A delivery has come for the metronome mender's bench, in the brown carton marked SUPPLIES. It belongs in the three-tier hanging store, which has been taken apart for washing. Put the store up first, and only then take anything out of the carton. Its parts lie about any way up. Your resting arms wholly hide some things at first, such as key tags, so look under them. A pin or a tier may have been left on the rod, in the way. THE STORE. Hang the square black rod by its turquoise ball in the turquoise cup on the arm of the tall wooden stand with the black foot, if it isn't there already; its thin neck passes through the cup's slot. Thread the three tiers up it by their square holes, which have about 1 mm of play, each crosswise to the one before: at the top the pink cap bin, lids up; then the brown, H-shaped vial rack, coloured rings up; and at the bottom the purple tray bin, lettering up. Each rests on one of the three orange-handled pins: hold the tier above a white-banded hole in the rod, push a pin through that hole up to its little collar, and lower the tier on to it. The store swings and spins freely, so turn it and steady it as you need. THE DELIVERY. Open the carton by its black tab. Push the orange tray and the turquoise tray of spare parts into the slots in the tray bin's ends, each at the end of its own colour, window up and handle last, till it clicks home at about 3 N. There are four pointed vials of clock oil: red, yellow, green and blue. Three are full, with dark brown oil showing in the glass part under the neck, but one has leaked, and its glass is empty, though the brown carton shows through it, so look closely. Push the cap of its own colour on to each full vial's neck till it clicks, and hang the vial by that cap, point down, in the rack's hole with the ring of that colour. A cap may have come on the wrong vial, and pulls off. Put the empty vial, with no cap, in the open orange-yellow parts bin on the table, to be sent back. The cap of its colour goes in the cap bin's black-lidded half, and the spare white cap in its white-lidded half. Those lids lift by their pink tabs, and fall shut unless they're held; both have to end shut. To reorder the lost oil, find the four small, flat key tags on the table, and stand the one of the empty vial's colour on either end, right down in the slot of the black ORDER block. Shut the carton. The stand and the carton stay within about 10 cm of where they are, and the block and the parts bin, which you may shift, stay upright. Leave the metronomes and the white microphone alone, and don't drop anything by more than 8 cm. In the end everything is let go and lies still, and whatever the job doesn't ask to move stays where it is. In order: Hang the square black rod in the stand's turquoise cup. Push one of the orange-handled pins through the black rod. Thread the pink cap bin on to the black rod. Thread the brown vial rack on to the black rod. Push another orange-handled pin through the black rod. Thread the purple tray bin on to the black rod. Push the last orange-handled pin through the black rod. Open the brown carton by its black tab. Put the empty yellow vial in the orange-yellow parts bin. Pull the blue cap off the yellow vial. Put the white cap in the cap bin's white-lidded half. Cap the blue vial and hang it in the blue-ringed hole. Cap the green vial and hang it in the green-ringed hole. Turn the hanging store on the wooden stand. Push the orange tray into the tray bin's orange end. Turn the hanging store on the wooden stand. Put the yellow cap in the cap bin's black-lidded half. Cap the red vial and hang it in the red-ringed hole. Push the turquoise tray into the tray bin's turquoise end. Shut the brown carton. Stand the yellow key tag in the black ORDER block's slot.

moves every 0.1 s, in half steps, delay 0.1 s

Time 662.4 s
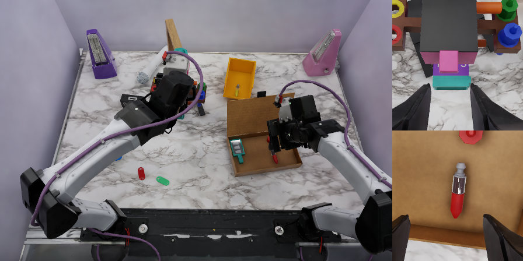C559 R575709364483587547596503529055 L491662381508545589599502490029

R511512501505514494500 L499506502
R509512500505514494500 L500506500
R510512498503514495500
R510508503504512496500
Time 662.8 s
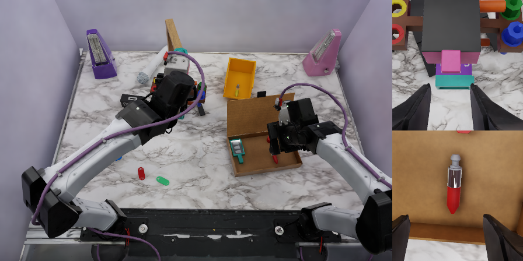C559 R576712362487588546597501525055 L491663381507545589599504490029

R508504506506510496500
R506504505506508496500
R506502505506506496500
R504502506506506496500
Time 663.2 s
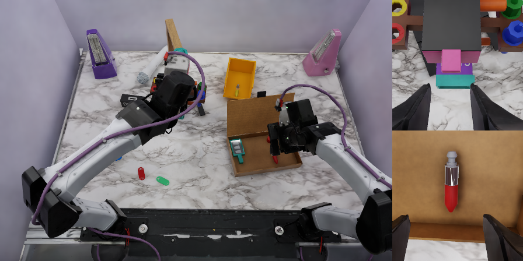C559 R576712361489588546597500523055 L490663381507546589599504490029

R503500508507506499500
R503500508507504499500
R502496510507504499500
R500496509
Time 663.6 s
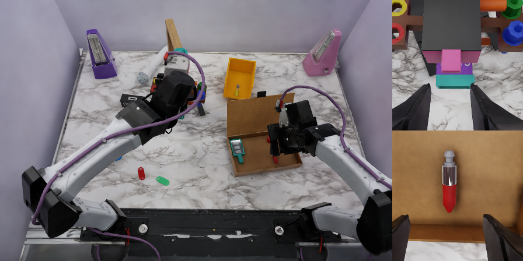C559 R577713361491588547598499521055 L490663381507546589599504490029

R499498506
R499500502
hold
hold
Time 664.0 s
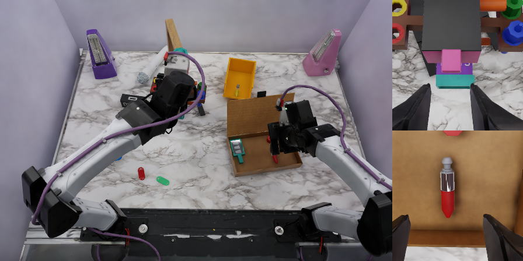C559 R577712363492587549598498520055 L490663381507546589599504490029

hold
R500528496497500501490
R501548494496502500490
R501552494496502500492
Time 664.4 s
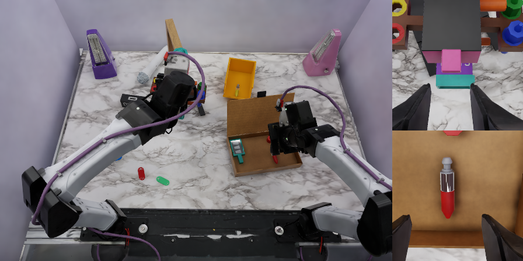C559 R577714362492587549598498520049 L490663381507546589599504490029

R498548499
R496542507
R496542507
R496536507
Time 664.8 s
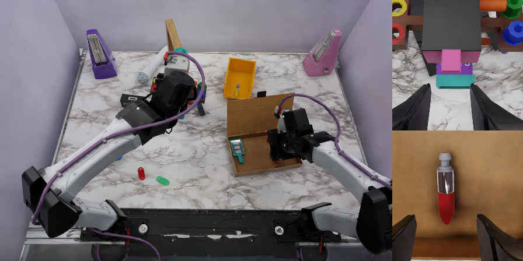C559 R577721360492588547598499519045 L490663381507546589599504490029

R496528509
R497524510502500501500
R498524508
R497526505502500501500
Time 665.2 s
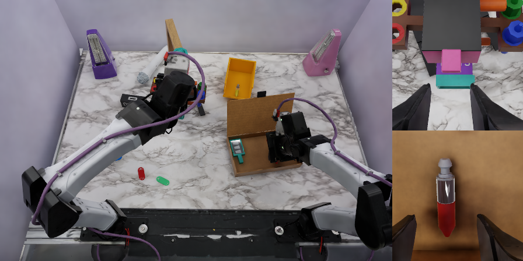C559 R577725361492587548598499519045 L490663381507546589599504490029

R500526504
R500522504
R499514506
R499510506
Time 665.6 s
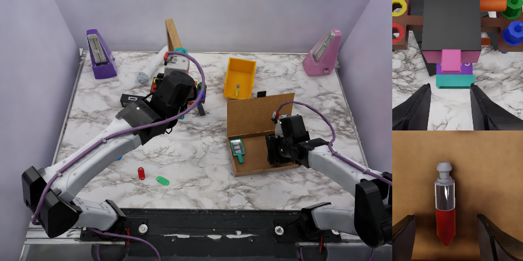C559 R577728361492587549598499519045 L490663381507546589599504490029

R498508504
R500508500
R501508498
R501508498
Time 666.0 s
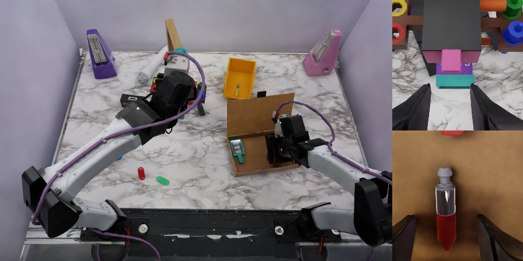C559 R577728362491586550598499519045 L490663381507546589599504490029

R501508498
R501506498
R501506498
R501502498
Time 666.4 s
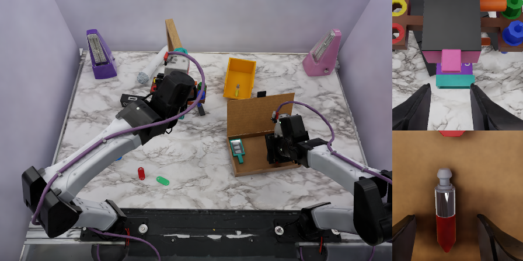C559 R577728362491586550598499519045 L490663381507546589599504490029

R502496496
R500496496
R500498496
R500498496
R502496496
R502498496
R500496496
R500496496
R502498496
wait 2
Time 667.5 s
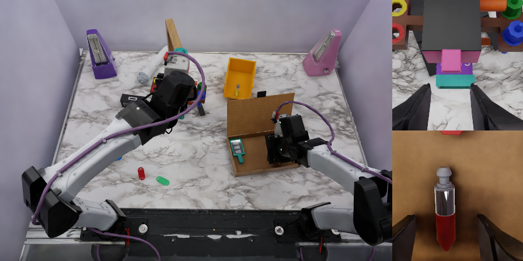C559 R577728362492587549598499519045 L490663381507546589599504490029

hold
R496496503
R498496504
R497496505
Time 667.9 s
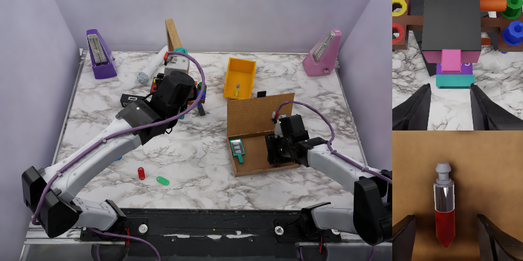C559 R577728361492587548598499519045 L490663381507546589599504490029

R497496505
R497496505
R497496505
R497496505
R497496505
R497498505
R500498504
R498498504
R498498504
R498498504
R500498504
R500498504503500499461
R500498504503500499461
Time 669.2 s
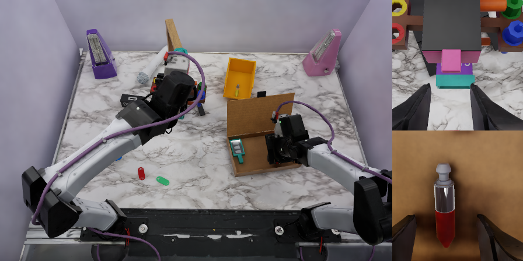C559 R577728361492587548598499519039 L490663381507546589599504490029

R499500502502500501474
R500500500502500501494
R500500500500500500494
R501500498500500500494
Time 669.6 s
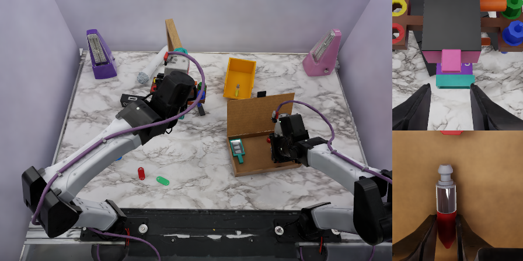C559 R577728362492587549598499519013 L490663381507546589599504490029

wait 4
R501478498
R501454498
R499434497
R500422496
R502450487
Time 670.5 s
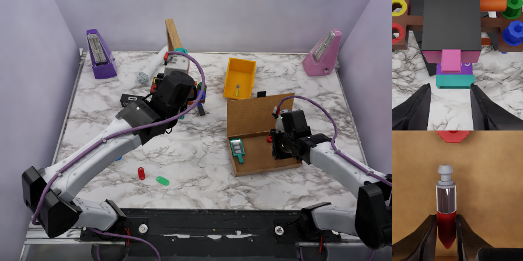C559 R576721364491585552598499519013 L490663381507546589599504490029

R506482479490500497490
R506504474488500496490
R506508479488500496490
R504506484492500498490
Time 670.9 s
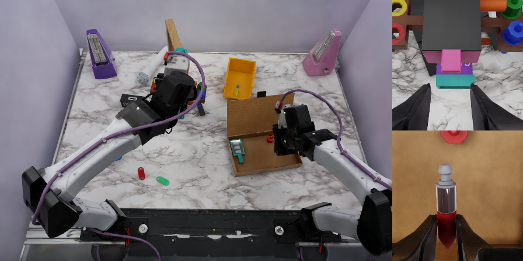C559 R576716363491585552598499519013 L490663381507546589599504490029

R502504487494500499490
R503502490
R501500494
hold
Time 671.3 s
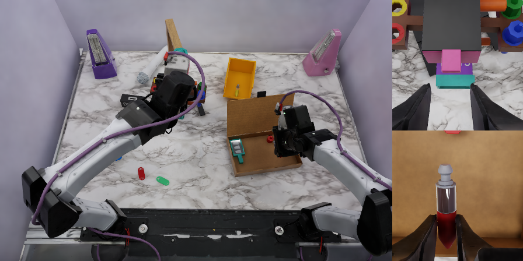C559 R577717362492587549598499519013 L490663381507546589599504490029

hold
R500496504
R500496504
R500496504
R498498504
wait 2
R517488493 L526514497501500498525
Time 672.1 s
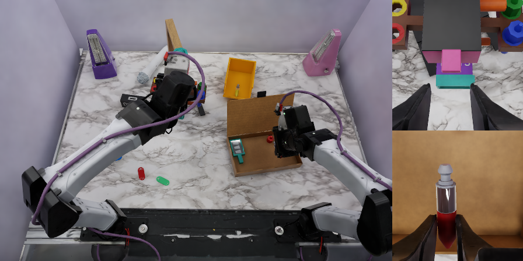C559 R577717361492587548598499519013 L490663381507546589599504490029

R535478484 L553528493504500497525
R549470473502496501490 L574542490504498496518
R545476473 L567548495
R550482476496490498490 L562562497503492499500
